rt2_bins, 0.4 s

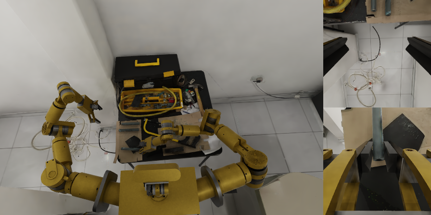R 252 144 60, 8 54 -84, 99 -14 1, 18. L 460 387 194, -1 -21 -98, -100 2 0, 90. Camera -102 -21 1358, 46 -1 -89, -6 -100 -1

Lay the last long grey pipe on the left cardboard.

0 111 133 126 132 129 141 243 128 128 128 128 128 128 0
